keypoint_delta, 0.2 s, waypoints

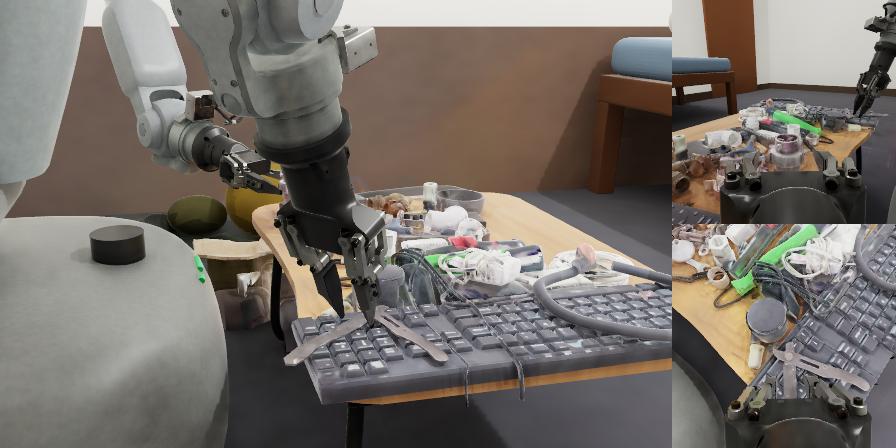R 17 251 553, 22 93 31, 80 1 -60, 31. L -57 225 912, 73 16 -67, -68 0 -74, 65. Camera 289, 0 29 96, 100 0 0

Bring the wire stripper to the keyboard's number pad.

R500494499498500501505499495 L498491502496503498502504504
